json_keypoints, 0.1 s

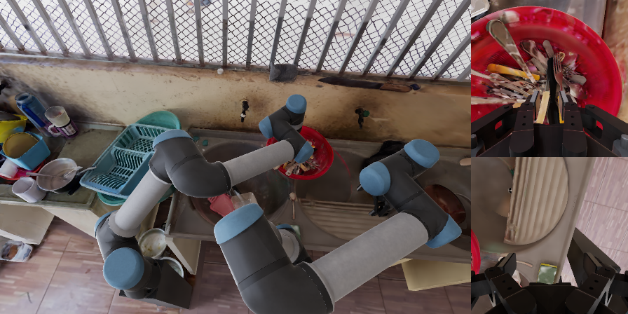R 267 -494 294, -2 3 -100, -97 -23 2, 85. L 620 -279 159, 16 -14 -98, 99 -2 17, 26. Camera -118 -49 1072, 56 2 -83, 8 -100 2
{"right": {"points": [269.6, -498.3, 413.7, 317.8, -482.3, 292.9, 215.6, -506.4, 294.6]}, "left": {"points": [600.6, -262.2, 276.2, 642.9, -279.5, 162.9, 597.4, -278.5, 155.2]}}

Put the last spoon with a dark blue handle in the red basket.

{"right": {"points": [269.7, -498.5, 413.7, 317.9, -482.4, 293.0, 215.7, -506.5, 294.6]}, "left": {"points": [556.7, -223.4, 305.1, 610.9, -241.1, 196.9, 566.5, -237.1, 184.0]}}
